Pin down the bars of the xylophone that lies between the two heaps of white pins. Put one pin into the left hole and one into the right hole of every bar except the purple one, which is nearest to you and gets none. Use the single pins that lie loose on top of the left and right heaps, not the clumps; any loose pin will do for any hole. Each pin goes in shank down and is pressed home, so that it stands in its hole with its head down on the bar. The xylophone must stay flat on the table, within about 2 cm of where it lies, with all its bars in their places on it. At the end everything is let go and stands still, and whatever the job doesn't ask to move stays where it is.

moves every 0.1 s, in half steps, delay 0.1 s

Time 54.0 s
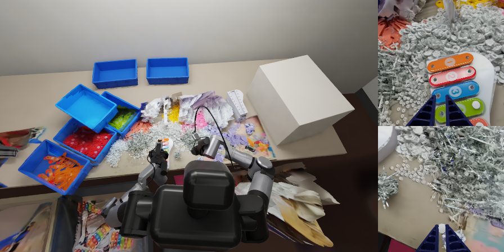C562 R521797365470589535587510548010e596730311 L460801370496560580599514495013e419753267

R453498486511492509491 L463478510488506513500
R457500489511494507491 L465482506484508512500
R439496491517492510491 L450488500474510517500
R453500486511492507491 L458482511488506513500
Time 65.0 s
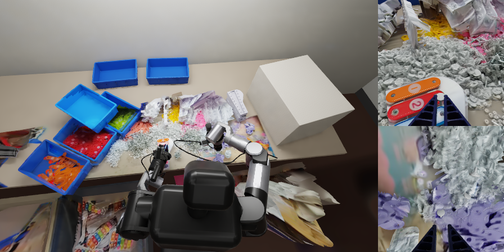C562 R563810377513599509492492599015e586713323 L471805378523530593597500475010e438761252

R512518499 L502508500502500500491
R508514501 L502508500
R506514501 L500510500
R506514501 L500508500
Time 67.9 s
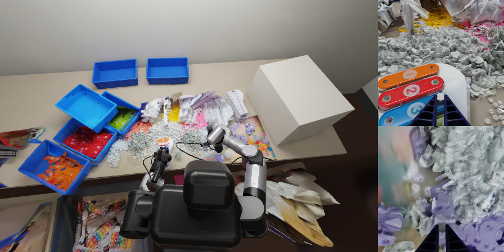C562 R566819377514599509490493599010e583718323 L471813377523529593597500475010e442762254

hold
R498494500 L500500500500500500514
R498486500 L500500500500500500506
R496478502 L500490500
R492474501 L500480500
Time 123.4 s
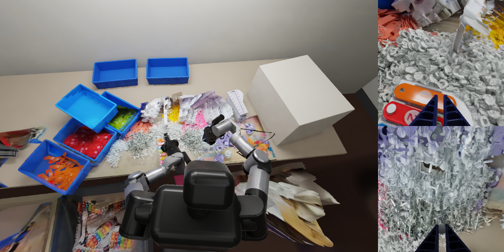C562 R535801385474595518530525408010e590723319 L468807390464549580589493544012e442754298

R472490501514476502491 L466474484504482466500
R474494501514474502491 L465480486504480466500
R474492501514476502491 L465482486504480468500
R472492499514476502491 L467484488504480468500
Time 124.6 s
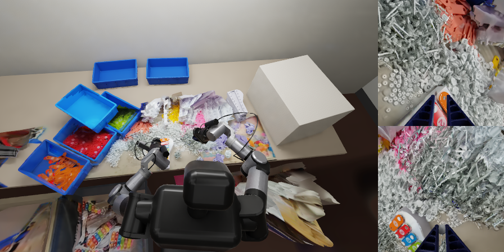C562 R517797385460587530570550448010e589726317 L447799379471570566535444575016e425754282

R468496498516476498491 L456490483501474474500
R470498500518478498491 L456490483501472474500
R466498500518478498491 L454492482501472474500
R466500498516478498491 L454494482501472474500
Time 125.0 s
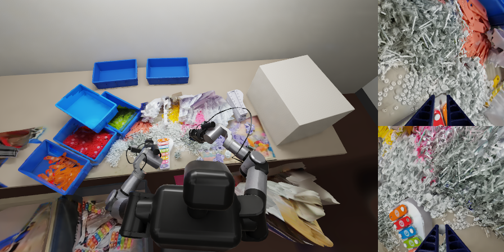C562 R511796385456583534577554467010e588727317 L439798375474576560508440579016e423754276

R468498500516478498491 L454496480499470474500
R468498500518478498491 L456496481499470476500e509508479
R468498502520478498491 L454494482499470478500e510510481
R468500500519478496491 L454498480499468476500
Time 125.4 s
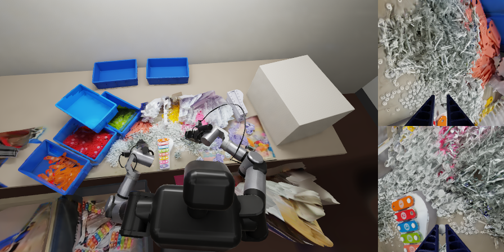C562 R504796386451579537582556488010e586728317 L430797370477581554480442579016e423755272

R470502498519480496491 L452498480501468478500
R469500502521480496491e486514496 L454500478499468478500
R470500500519480496491 L454500478497468477500
R468500500518482498491 L452502480496468479500
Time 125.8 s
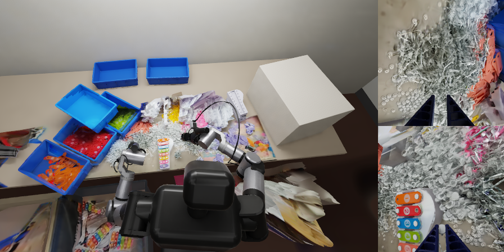C562 R498796385447575540584554509010e583730317 L421797366480586548453449572016e424755269

R471502503521482496491 L454504480496466481500
R472506499519482494491 L456504481496466481500
R472504499521482494491 L458502483496466479500
R473504503521482494491 L456504481496466481500
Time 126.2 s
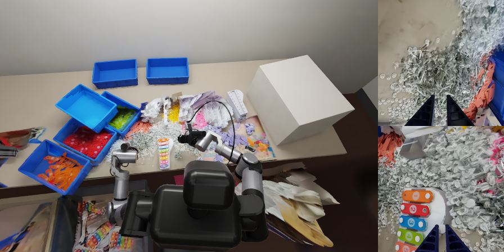C562 R491797385444570544583549528010e581731317 L413798361483590540430460559016e424756270

R474504501521482494491 L458504481496466483500
R476504501521482494491 L460506483496466483500
R476506501521482494491 L459506485496466483500
R475506503523484495491 L462508483496464483500
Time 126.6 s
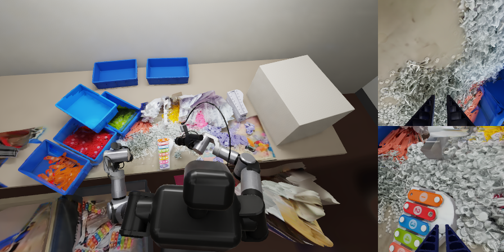C562 R486797385440565546579540546010e579732316 L404800357486593533413472541016e424755271

R476506501523484495491 L462508483494464483500e483488508
R478510499521484494491 L464510484494464485500e479486510
R480510500521484492491 L460508483493464489500
R480510502523484493491 L466510484493466487500
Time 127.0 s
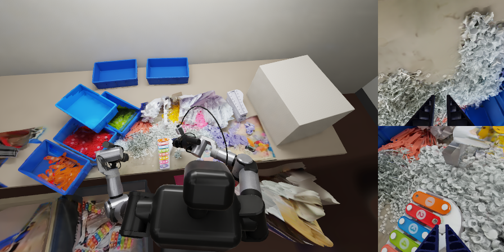C562 R481799385437560549574528561010e576734316 L397802353490596525403485517016e422754274

R480510502523484493491 L463508486493464489500
R480514500521486492491 L465512486493464489500
R478514499523486493491 L467512488493464489500e478482513
R480516500521488494491 L463516486491462491500e475480511
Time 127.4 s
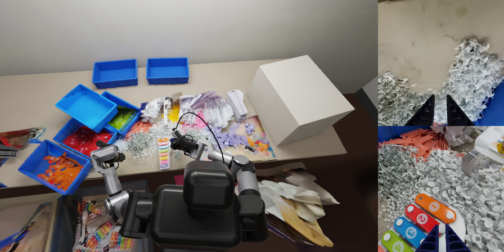C562 R476800386434554551567513573010e573736315 L391805350493598518400495492016e421753277

R482518502517490496491 L462522483491466493500
R486518502513494495491 L469524486493472493500
R492516501509496495491 L473520491495478495500
R496508502 L482512496496486498500
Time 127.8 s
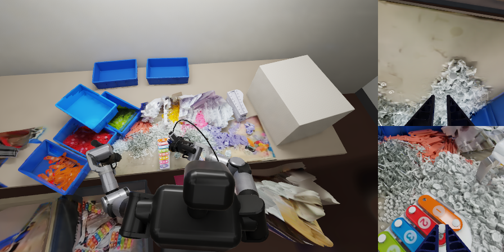C562 R472804385432551553563502578010e569738313 L385810347496599511405500470016e418750280

R498508504 L486512496498492500500e486490496
R494508503504498498491 L486512498500494500500e485490492
R496506502 L487514492
R498506502 L490510497
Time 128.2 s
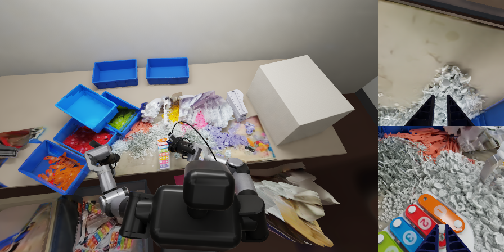C562 R471805385432550553562501579010e567739312 L383813346497600509406500465016e416749280

R500508502 L492510499500498502500
R498508502 L494510499
R500508502 L496510500
R500506502 L496512500e491494495
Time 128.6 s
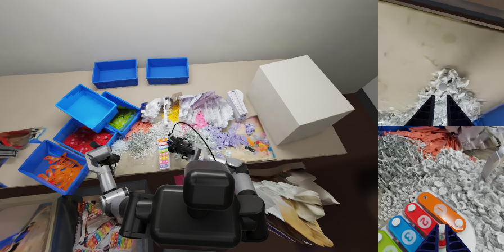C562 R471807385432550553562500579010e565739312 L382815346497600509407500464016e416748280

L496508500e491494495
L492502497
L496498500
L496498500
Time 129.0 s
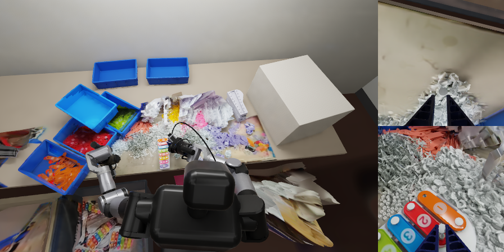C562 R471808386432550553562500579010e565740312 L382816346497600509407500464016e415748279

L496498500
L496498502
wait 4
R502502498 L498504502
R502502496 L496508502
R504504497 L498512502
R504504497 L500512502
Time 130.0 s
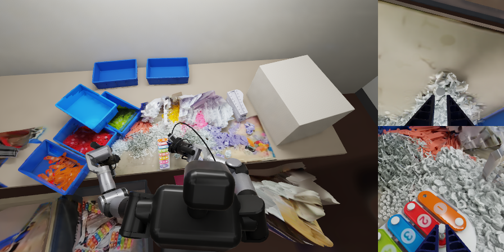C562 R471808385432550553561500579010e565740312 L381817346496600509407500464016e415748279

R504504497 L500510500
R502506498 L502510500
R502508500 L502510500
R500512500 L504508500500500498484
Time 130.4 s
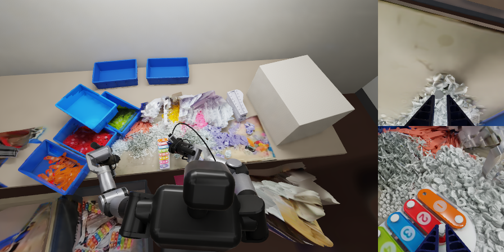C562 R472809385432550553562500579010e565740311 L381819346496599509407499464016e415748280

R498512500 L504504498500500498484
R500508500 L504502498500500498491
R502510500 L504502498500500498491
R502514500 L504502498500500500491
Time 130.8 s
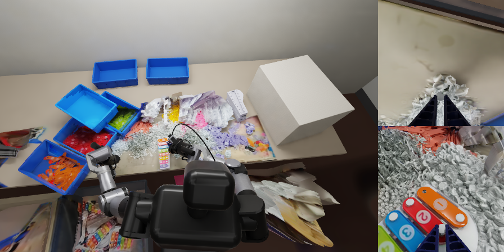C562 R471810385432550553561500579010e564740311 L381819346496599509407500463009e415748280

R502510500 L504502498
Le492494497
Le492494497
hold
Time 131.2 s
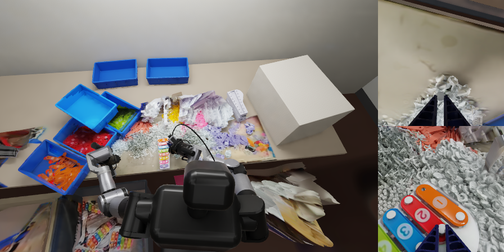C562 R471812385432550553562500579010e563740311 L381819346497599510407500463009e415748280

hold
hold
hold
R500500500500500500514 L502486500
R500500500500500500506 L504468502
